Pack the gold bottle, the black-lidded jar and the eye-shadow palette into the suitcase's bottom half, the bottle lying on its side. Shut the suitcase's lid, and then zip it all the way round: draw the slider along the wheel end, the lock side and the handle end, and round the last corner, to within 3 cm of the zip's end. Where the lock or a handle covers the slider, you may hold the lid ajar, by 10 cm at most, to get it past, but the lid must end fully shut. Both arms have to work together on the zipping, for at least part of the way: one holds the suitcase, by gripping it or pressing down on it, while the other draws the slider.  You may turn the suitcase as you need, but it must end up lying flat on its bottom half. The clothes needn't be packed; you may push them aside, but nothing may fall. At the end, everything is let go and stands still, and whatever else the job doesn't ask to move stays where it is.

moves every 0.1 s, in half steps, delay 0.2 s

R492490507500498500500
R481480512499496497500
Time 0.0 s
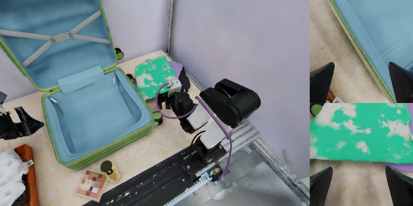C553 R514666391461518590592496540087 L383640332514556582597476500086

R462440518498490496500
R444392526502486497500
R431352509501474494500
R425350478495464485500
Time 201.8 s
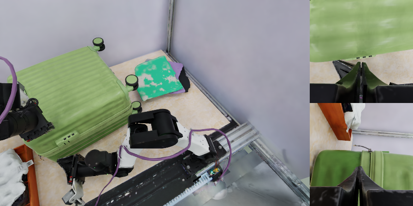C553 R409661302401511491489401497000 L415623316479576561580477556001

R592382541451506472500 L451472465609386449500
R595390543444510461500 L442476481616388449505
R597418555432522450500 L431490500621392445505
R599454565421534437500 L428498510626396445505
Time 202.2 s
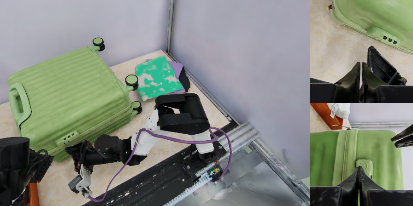C553 R421642308401512492487402512000 L415635296462568562541452578002

R590460581410554432500 L429502528624408448500
R585446594401570435500 L432500539618418454500
R584440607398582440500 L441482559603440469500
R590444618396588443500 L447466569588456479500
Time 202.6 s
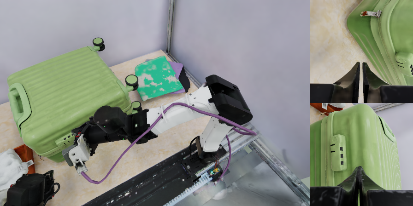C553 R431625318404528498474416548000 L408655290447558563497425566003

R577470636401586455500 L452440572575470490500
R553500645406584467500 L466424573567482495500
R521544650419574484500 L479404566562490501500
R494558644431564500500 L485394558556492502500
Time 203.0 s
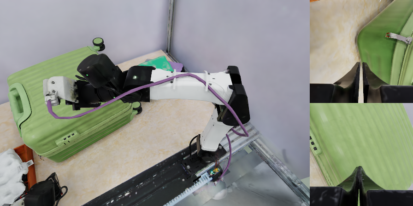C553 R437605339412544518493451587000 L402669292440554560477417551004

R473544637443556516500 L486388552553494505500
R453512635453552531500 L483390546550492505500
R436494620466544536500 L483396541547492506500
R428492602475536536500 L483398538544490507500
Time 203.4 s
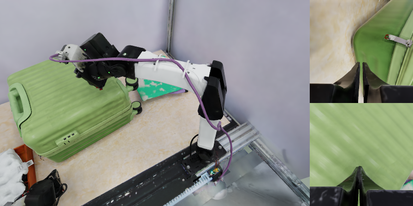C553 R438616365423555532526481595000 L402670295441551563475415546004

R436500560484520528500 L483404534540492507500
R444504530491510520500 L483412530537492507500
R465492512497504514500 L487422527532494504500
R481482505499502511500 L492436523528496504500
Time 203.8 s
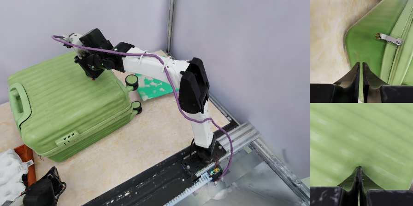C553 R429620381424551540544497589000 L401666297440547565475412540004

R490482501501500507500 L497456517520498502500
R493482501 L499474511512500500500
R493482501 L502488505507500499500
R493482501 L502496504
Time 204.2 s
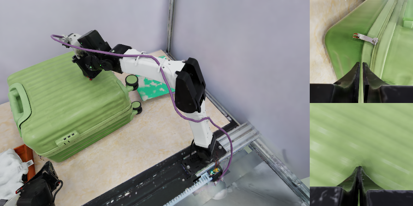C553 R426621382423549540546499589000 L399658299437538568477407530004

R496484500 L503502502
R497486501 L504504500
R498492499 L503508499
R498494499 L503508499
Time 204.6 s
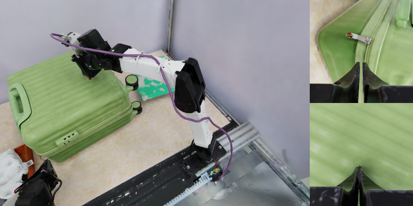C553 R426620382422548540545499589000 L399656300437535569477406526004

R500494500 L501508498
R501496498 L503508499
L501508498
L501508498
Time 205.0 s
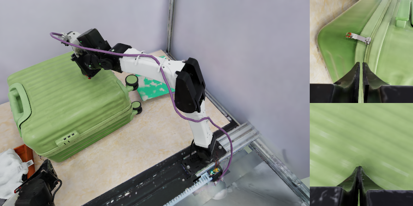C553 R425619382422547540546500589000 L399656300437535569477406526004

L501508498
R501508498 L493506501
R501518498 L484506505
R501522498 L477506508
R504530498 L474504513
R506532497 L483500518500508500500
R506530497 L489498519502510501500
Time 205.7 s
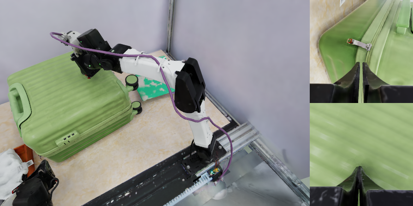C553 R425619383421546541546500589000 L396657300435537567475407527004

R506528497 L500494516502512501500
R507530495 L504492514503510502500
R510532494 L507492511503510502500
R514536492497500494500 L505494507503506502500
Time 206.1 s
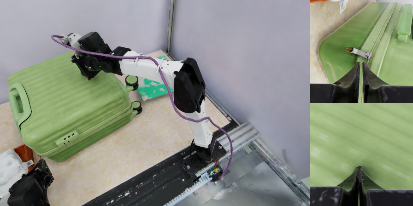C553 R424621383420544541546500589000 L393658301436538566474408528004

R517538491496500491500 L503496506502506504500
R519540490494500490500 L502496504
R520542489494500487500
R520542489494500487500
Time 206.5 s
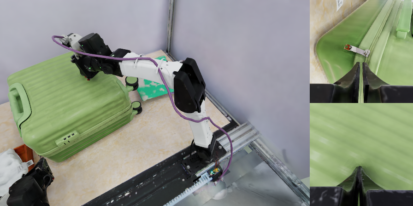C553 R423621384419541542546500589000 L394657302437537568475407528004

R522542490494500487500 L500504500
R522542490494500487500 L499506497
R523542488494500487500 L499504497
R523542488492500486500
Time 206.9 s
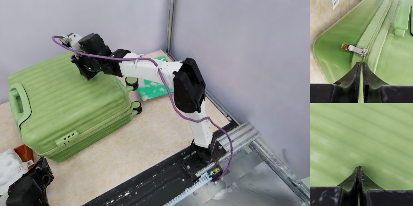C553 R422621384419541542546500589000 L394656302438536570477407528004

R522540490493500484500
R519540490493500484500
R517540491493500484500
R517538491493500484500
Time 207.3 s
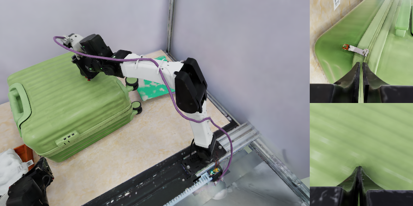C553 R423621383419540542546500589000 L394657302438536570477407528004

R513536494494500487500
R510536494494500487500
R507534495495500488500
R507534495494500490500
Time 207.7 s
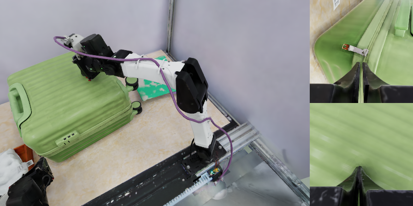C553 R424621383419541542546500589000 L394656302438536570477407527004

R507532495494500490500
R507532495494500490500
R507532495494500490500
R507532495494500490500
R506532497494500490500
R506532497494500490500
R507532495494500490500
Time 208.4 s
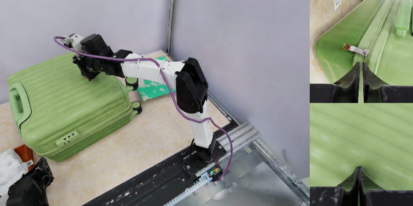C553 R424621383419541542546500589000 L394657302438536569477407528004

R507532495494500490500
R507532495494500490500
R506532497494500490500 L498498499
R506532497494500490500 L497496498
R507532495494500490500 L501496503501504498500
R507532495494500490500 L504496509501510498500
R507532495494500490500 L503496511500512500500
R506532497494500490500 L501496510500512500500
